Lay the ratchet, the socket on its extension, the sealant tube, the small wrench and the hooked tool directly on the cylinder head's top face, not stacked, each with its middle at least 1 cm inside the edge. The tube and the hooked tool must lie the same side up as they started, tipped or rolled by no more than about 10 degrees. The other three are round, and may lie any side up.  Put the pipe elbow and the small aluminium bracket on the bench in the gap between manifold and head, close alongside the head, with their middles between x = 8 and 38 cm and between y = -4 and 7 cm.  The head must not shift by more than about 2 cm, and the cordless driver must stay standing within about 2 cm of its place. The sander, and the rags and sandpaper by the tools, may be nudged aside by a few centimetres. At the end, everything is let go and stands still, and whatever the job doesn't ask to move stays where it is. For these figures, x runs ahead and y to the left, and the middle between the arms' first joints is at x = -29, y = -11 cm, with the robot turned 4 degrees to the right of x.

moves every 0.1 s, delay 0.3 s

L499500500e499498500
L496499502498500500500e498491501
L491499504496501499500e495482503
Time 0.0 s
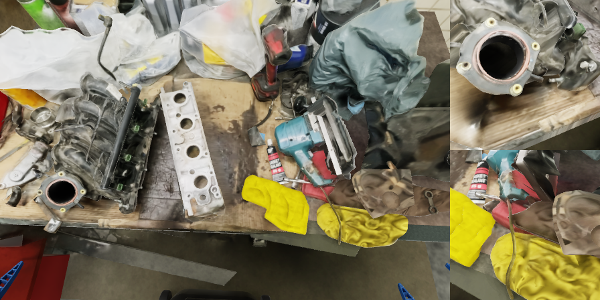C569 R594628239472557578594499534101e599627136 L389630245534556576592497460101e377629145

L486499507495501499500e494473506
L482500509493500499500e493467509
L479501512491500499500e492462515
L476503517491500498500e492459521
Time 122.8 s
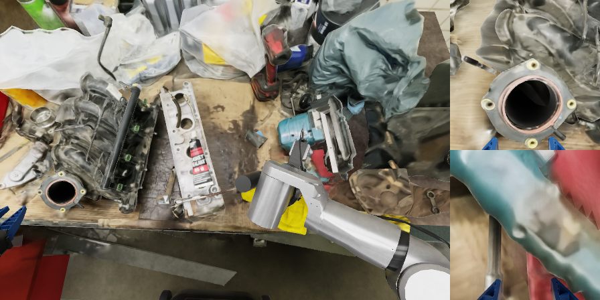C569 R555678299544583534587470461032e573599238 L395623266498570571600499503030e368606170

R509498501
R509498501
R509498501
R509498501
R509498501
R509498501
R504499500500502499496
R501499499
R497500499
R493501498
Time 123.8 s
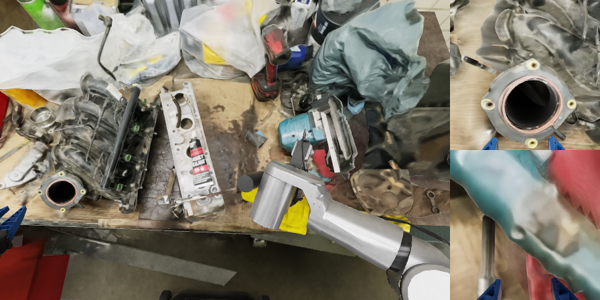C569 R556678299544583534587470461031e573599238 L395623266498570571600499503030e368606170

R492501498
R493500498
R493500499
R494500499
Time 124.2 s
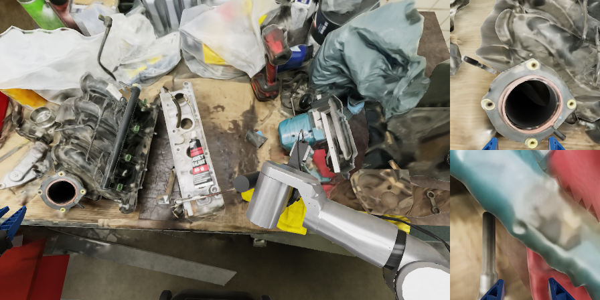C569 R555678298546583533586469459028e572599239 L395623266498570571600499503030e368606170

R494500498
R495500499
R495501499
R495501499
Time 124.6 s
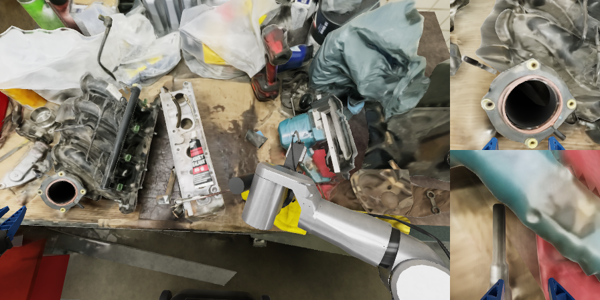C569 R553678297545583533586469460028e570600239 L395623266498570571600499503030e368606170

R496501498
R496501498
R495501498
R495501498
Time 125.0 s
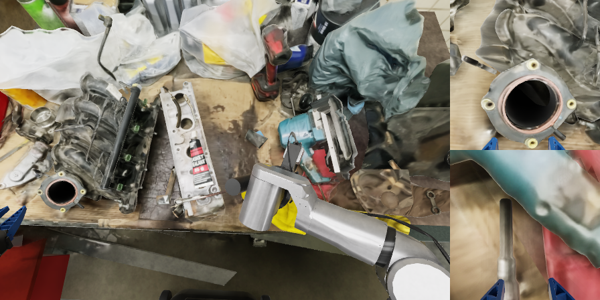C569 R551679297545583534586469459028e569600240 L395623266498570571600499503030e368606170

R495501499
R495502499
R495501499
R497501499
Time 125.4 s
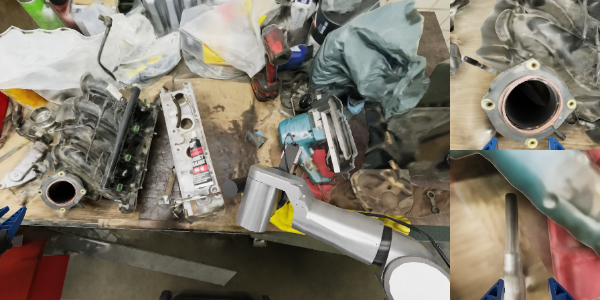C569 R550679296545583534586469460028e568600240 L395623266498570571600499503030e368606170

R498501499
hold
hold
hold
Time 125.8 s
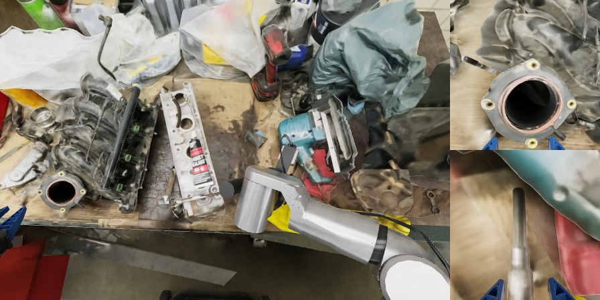C569 R548680296545583534586469460028e567600241 L395623266498570571600499503030e368606170

R501502501
R502503502
R503504503500501500500
R503504503
R502503502
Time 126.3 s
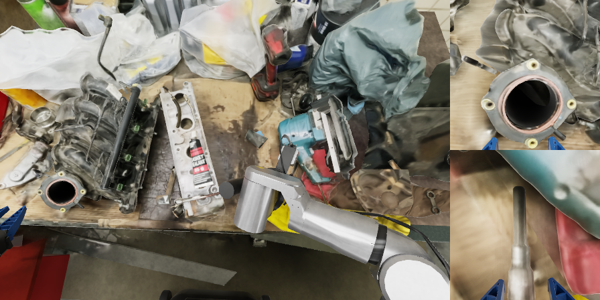C569 R548680296545583534586469460028e567601241 L395623266498570571600499503030e368606170

R502503502
R502504502
R502505501
R502504501
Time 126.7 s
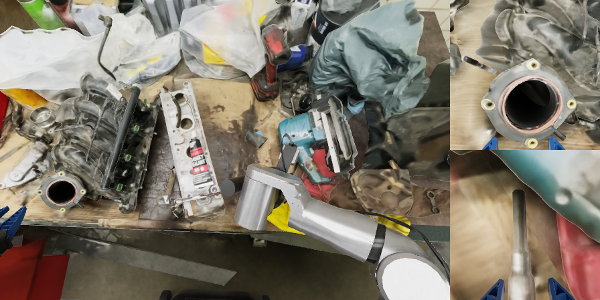C569 R549681297545583533586469459028e567601241 L395623266498570571600499503030e368606170

R502503501
R501503501
R501504501
R501505501
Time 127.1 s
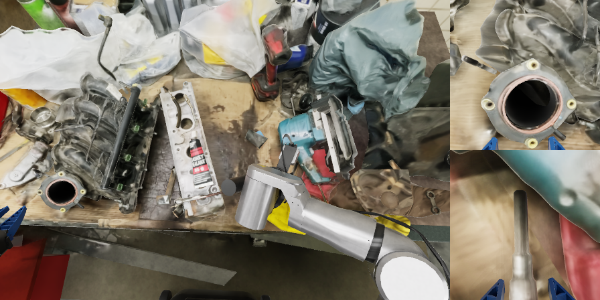C569 R549683298546583533586469459028e567602241 L395623266498570571600499503030e368606170

R501504500
R501504500
R501504500
R501505500
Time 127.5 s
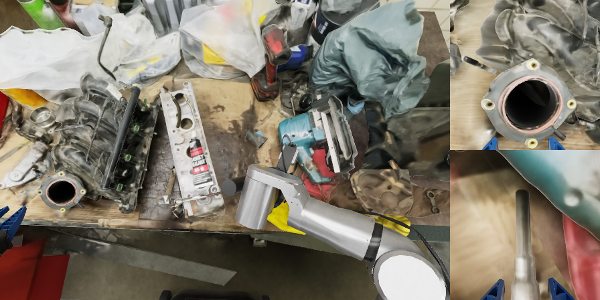C569 R549684298546583533586469459028e567603241 L395623266498570571600499503030e368606170

R500503500
hold
hold
hold
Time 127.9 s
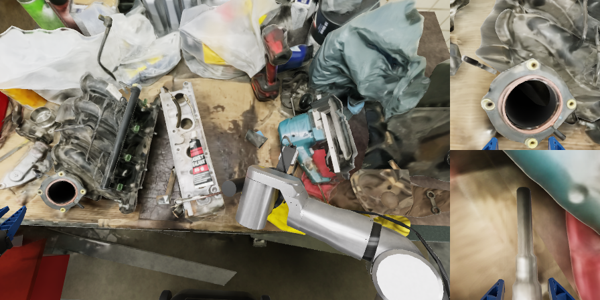C569 R549685298546583533586469459028e567603242 L395623266498570571600499503030e368606170

R501501500501500500472
R501501500500500500472
R500501500500500500480
R500501500500500500480
R500501500500500500480
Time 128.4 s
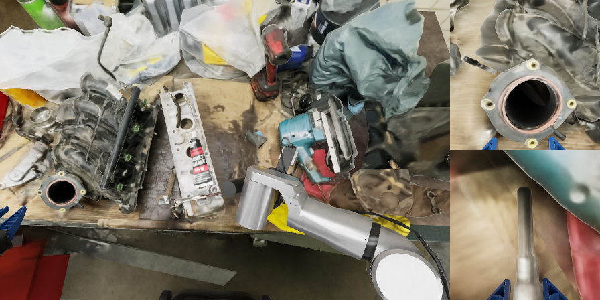C569 R550685298546582534586469459020e567604242 L395623266498570571600499503030e368606170

R500501500
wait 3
R497494498
R493487495
R489481495
R488479498
R478468500501493503490
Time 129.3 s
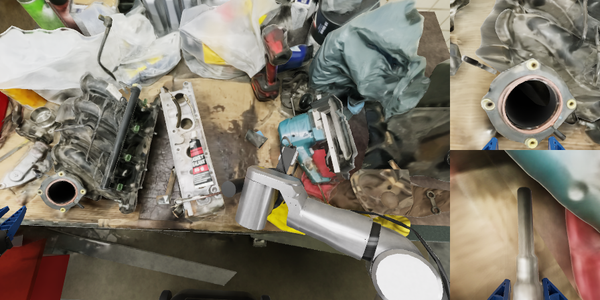C569 R549684296546583532586469459020e567602241 L395623266498570571600499503030e368606170

R469456501502486506490
R465447504503483509490
R465446504502483509490
R464445505503483509490
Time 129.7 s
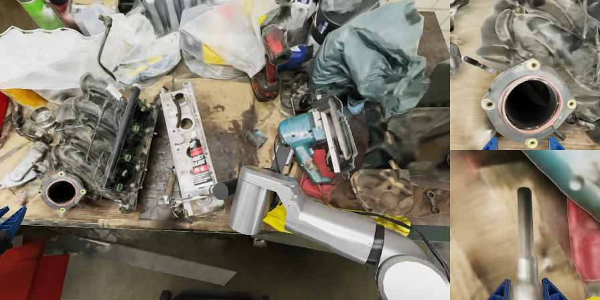C569 R541673295539584537590472467020e567597240 L395623266498570571600499503030e368606170

R463445504503483509490
R464445504502483509490
R465446504502483510490
R479465503503491507490e502499498
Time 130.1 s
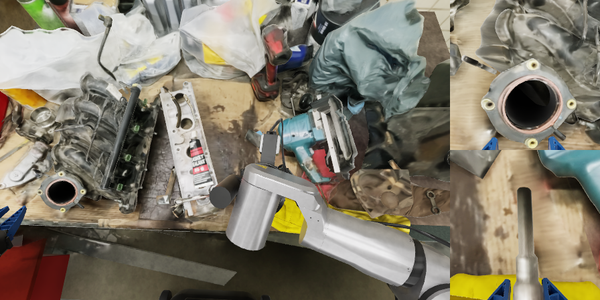C569 R526653296518587545598484492020e569589236 L395623266498570571600499503030e368606170

R494485502502498502490e501504502
hold
hold
R500497500
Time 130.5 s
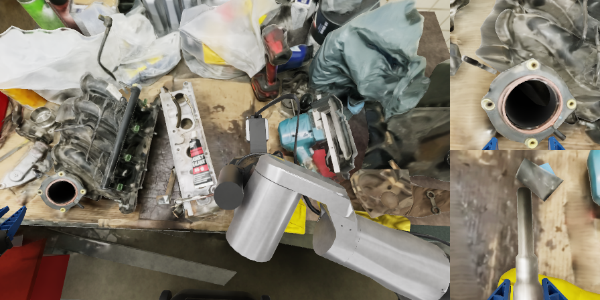C569 R517640297504587548599492506020e570586234 L395623266498570571600499503030e368606170

R500498500
hold
hold
hold
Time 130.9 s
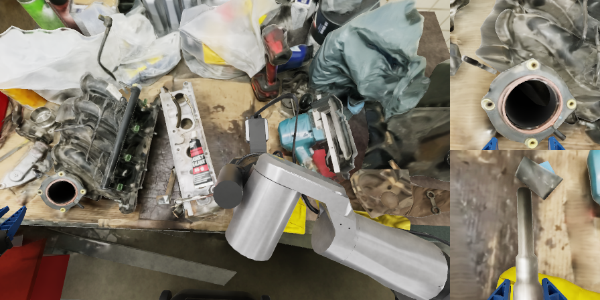C569 R517640297504588548599492506020e569587234 L395623266498570571600499503030e368606170

R494497502501499501490e496500502
R477494504502497501490e485502507
R455491506503495502490e469505514
R437491503502492503490e457508517
R429492498501492504490e450510515
R427496492499492504490e448512512
